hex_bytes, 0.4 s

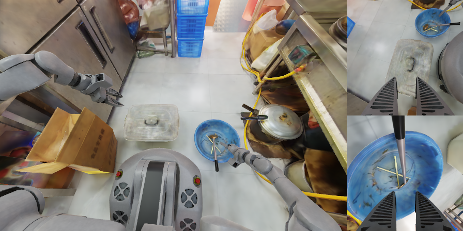R 357 994 274, -21 81 55, -81 -46 37, 50. L -327 563 417, 30 92 24, 23 18 -96, 48. Camera 1208, -4 87 49, 100 4 0

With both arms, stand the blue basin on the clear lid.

81B5B27839957B27F7948800800800800800800962
